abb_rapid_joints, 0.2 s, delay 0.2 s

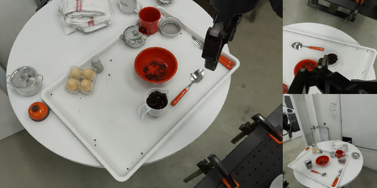R joints 5 -29 -1 -144 1 106 -15, 349 29 440, -15 2 -99, -32 95 7, 80. Camera 223 331 828, 35 -29 -89, -64 -77 0
MoveAbsJ [4.5,-29.1,-0.9,-143.5,1.2,105.8,-14.7], vmax, fine, tool0;
g_MoveTo 79.7;

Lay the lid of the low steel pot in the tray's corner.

MoveAbsJ [4.5,-16.0,-3.0,-138.7,-1.5,114.8,-24.0], vmax, fine, tool0;
g_MoveTo 79.6;
